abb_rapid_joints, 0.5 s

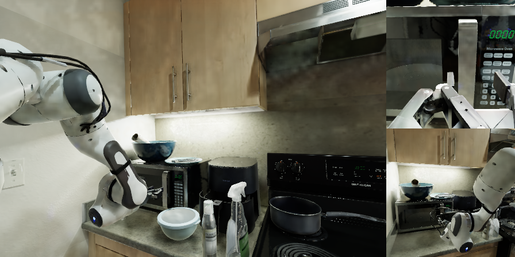R joints 33 53 -11 -95 -147 122 -7, 794 227 185, 100 -5 -1, -5 -100 0, 54. Camera 2 -309 472, 92 39 1, 39 -92 -2
MoveAbsJ [32.5,53.4,-11.4,-95.2,-146.6,121.6,-7.4], vmax, fine, tool0;
g_MoveTo 54.1;

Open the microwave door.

MoveAbsJ [29.5,59.4,-11.7,-82.1,-145.7,128.1,-10.3], vmax, fine, tool0;
g_MoveTo 53.7;
